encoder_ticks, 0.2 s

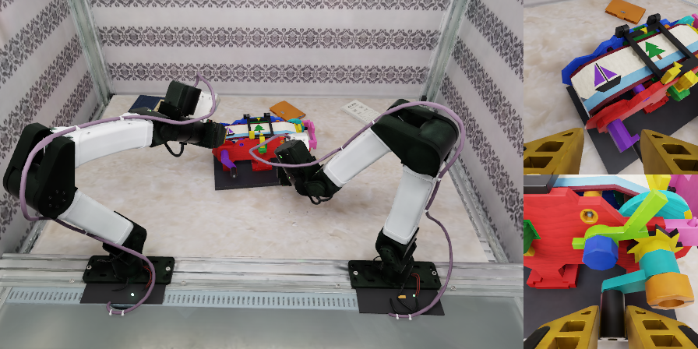R joints 54 90 30 22 38 27, 293 -75 72, 86 14 -48, 15 -99 -2, 16. L joints -32 64 44 -17 -3 -8, 300 130 173, 70 -36 -61, -41 -91 7, 36. Camera -534 -14 820, 73 2 -69, 2 -100 0
2666,3068,2392,2295,2476,2356,16,1679,2780,2544,1859,2014,1958,36

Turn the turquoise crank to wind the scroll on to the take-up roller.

2676,3054,2427,2332,2482,2365,10,1679,2780,2544,1859,2014,1958,36
